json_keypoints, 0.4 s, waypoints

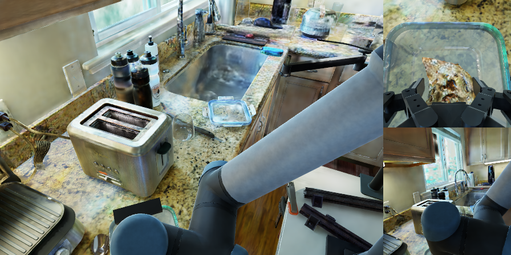R 492 160 35, 26 -32 -91, -73 -68 3, 74. Camera 279 372 628, 34 -70 -63, -90 -44 0
{"arm": {"points": [460.6, 199.2, 144.0, 526.6, 192.4, 33.4, 458.1, 128.1, 36.5]}}

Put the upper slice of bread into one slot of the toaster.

{"arm": {"points": [462.9, 196.7, 172.5, 528.6, 189.6, 61.9, 460.3, 125.7, 65.0]}}
